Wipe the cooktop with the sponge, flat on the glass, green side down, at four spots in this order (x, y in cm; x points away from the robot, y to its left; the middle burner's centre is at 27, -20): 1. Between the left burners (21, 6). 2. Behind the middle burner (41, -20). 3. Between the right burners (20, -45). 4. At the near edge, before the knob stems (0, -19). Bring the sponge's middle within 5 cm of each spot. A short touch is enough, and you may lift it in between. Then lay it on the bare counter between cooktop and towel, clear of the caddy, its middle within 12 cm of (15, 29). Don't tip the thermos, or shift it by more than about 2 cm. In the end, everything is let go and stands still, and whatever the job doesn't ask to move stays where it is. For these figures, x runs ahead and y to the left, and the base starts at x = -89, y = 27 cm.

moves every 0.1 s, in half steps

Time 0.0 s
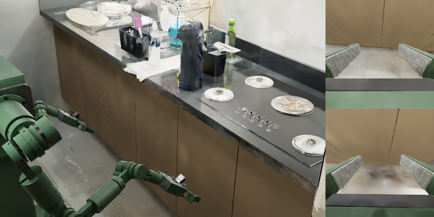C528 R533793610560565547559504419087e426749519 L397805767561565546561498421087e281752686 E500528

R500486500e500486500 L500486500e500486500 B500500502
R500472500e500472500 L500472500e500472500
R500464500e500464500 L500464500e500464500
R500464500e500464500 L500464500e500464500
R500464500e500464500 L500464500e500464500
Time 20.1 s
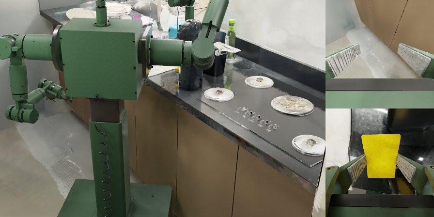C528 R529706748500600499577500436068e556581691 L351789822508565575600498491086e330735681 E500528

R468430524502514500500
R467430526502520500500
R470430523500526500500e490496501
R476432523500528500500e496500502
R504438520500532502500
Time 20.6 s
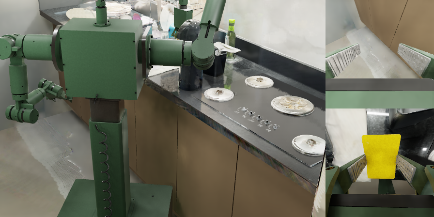C528 R523687754500600499560499420068e553579690 L351789822508565575600498491086e330735681 E500528

R528440519502534502500
R552450515502532500500
R567460509500532500500
R579470502500532500500e551506484
R584476497500530500500e556506482
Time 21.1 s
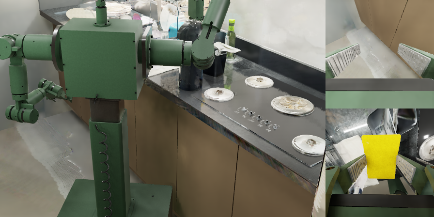C528 R537677756501600500535500406068e558579686 L351789822508565575600498491086e330735681 E500528

R580486481500530502500
R579492467502534500500
R570498454500534500500
R559502445500532500500
R550506442500532500500
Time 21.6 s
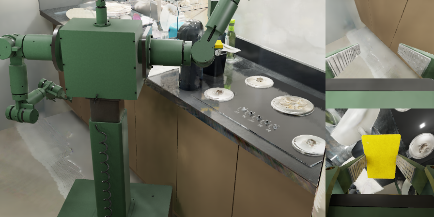C528 R557675746500600500505500400068e568579674 L350789822508565575600498491086e330735681 E500528

R548506441500534500500
R545508437502536500500e533504432
R541508433502538500500e532508428
R539510433500538502500
R540512437500538500500
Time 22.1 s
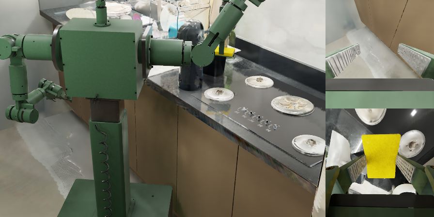C528 R570678727500600500467500406068e576580655 L351789822508565575600498491086e330735681 E500528

R534522444500540500500
R533532450500542500500
R530550465500542500500
R528566477502540500500
R526578483500538500500
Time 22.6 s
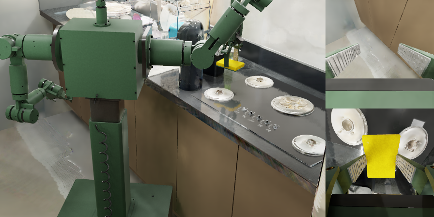C528 R578692718500600501433501426068e577581647 L351789822508565575600498491086e330735681 E500528

R525586485498538500500
R523576485498528500500
R520564484500520500500
R520558482500516500500
R522554477498512500500
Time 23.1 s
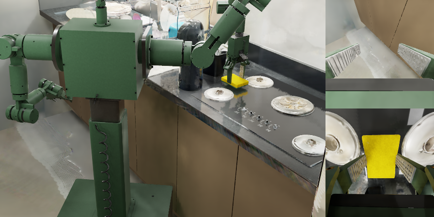C528 R584709714500600501419501441068e578582651 L351789822508565575600498491086e330735681 E500528

R521534474498506500500
R519516470
R517506472
R517502474
R516502476
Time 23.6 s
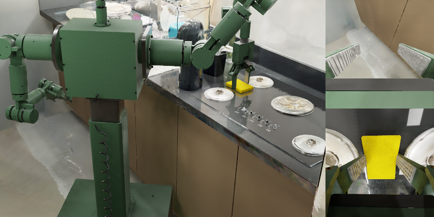C528 R589714708500600500418500443069e580584648 L350789822508565575600498491086e330735681 E500528

R516502476
R514502476
R512502479
R507500489
hold
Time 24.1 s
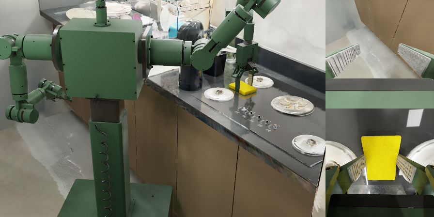C528 R592714703500600500418500443069e581585642 L350789822508565575600498491086e330735681 E500528

hold
hold
R505486491
R510470485
R536450482
R558436476
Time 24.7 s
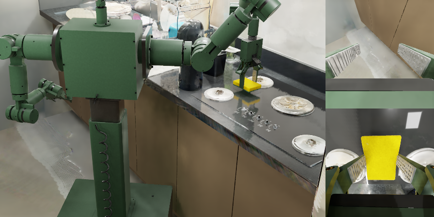C528 R598707698500600499418499443068e581587637 L350789822508565575600498491086e330735681 E500528

R591456490
R619480503
R627494506
R630500510
R632504512
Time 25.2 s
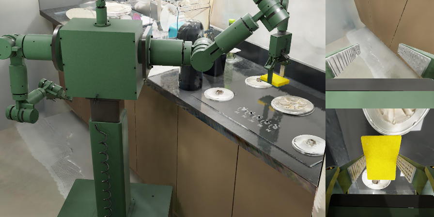C528 R630702699500600500418500443068e592595638 L351789822508565575600498491086e330735681 E500528

R632502510
R623512499
R614522490
R588534476
R567544465
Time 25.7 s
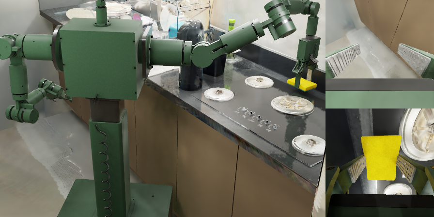C528 R659708696500600500418500443068e605607647 L351789822508565575600498491086e330735681 E500528

R546542461
R534538460
R525522469
R517508474
R516502476
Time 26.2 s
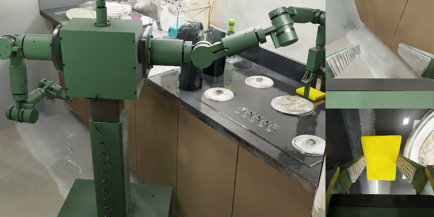C528 R667714688500600500418500443068e609613645 L351789822508565575600498491086e330735681 E500528

R518502476
R518502478
R516502478
R514500480
R512500483
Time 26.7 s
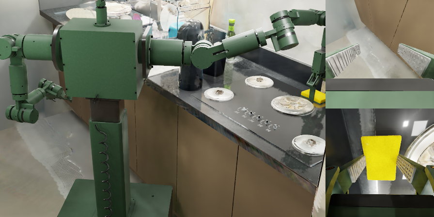C528 R671714682500600500418500443068e610615643 L350789822508565575600498491086e330735681 E500528

R507500489
hold
hold
hold
R505484493
R510468485
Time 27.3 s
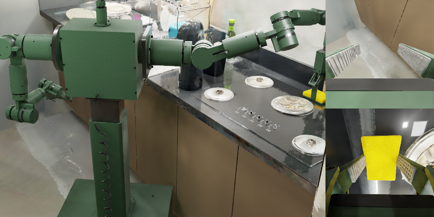C528 R672712680500600499418500443068e609616641 L350789822508565575600498491086e330735681 E500528

R515450456
R517436430
R506456403
R495482380
R488494371
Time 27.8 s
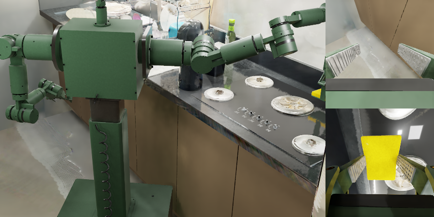C528 R673703655500600499418499443068e605617628 L351789822508565575600498491086e330735681 E500528

R486498367
R483498365
R483498365
R483500363
R483500363
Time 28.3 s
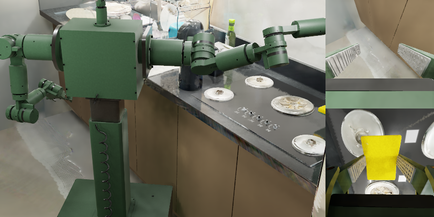C528 R669703617500600499418500443068e596621610 L351789822508565575600498491086e331735681 E500528

R484510373
R485522383
R490544425
R494562462
R487544495
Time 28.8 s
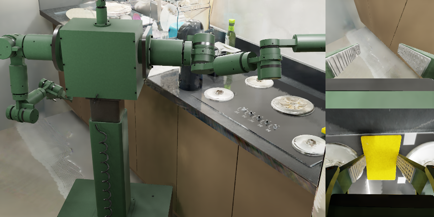C528 R666712596500600499417500444068e592628602 L351789822508565575600498491086e331735682 E500528

R484520518
R483508524
R483502524
R483500524
R483502524
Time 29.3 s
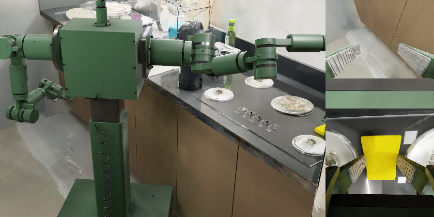C528 R661715602500600499417500444068e588626599 L351789822508565575600498490086e331735682 E500528

R484502522
R486500520e490480501
R493500511e496484504
hold
hold
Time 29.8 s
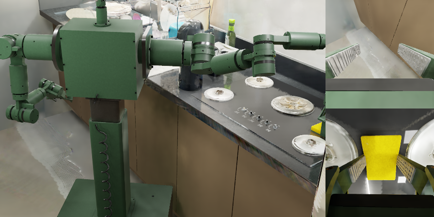C528 R659715605500600500417500444069e586623598 L351789822508565575600498490086e331735682 E500528

hold
R497500506
R493500511
R489500513
R490500515
R490484517
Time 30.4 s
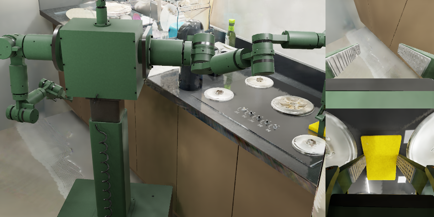C528 R658715607500600499417500444069e584622598 L351789822508565575600498490086e331735682 E500528

R488468517
R462448520
R434434525
R399456511
R373484496
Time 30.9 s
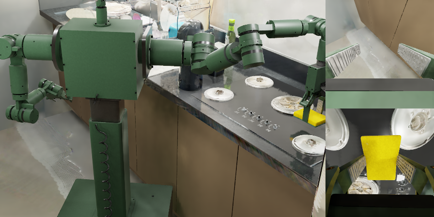C528 R643703613500600500418500443069e572614595 L351789822508565575600498491086e331735681 E500528

R362496489
R360498489
R362502493
R367506496
R388522510
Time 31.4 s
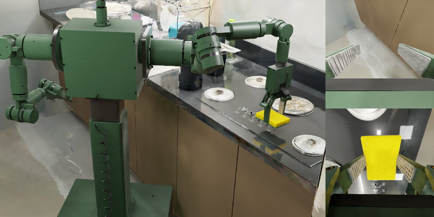C528 R603705612500600499418500443068e535614587 L351789822508565575600498491086e331735681 E500528

R410536526
R435544535e447498510
R456546537e471490511
R467530532
R475514531
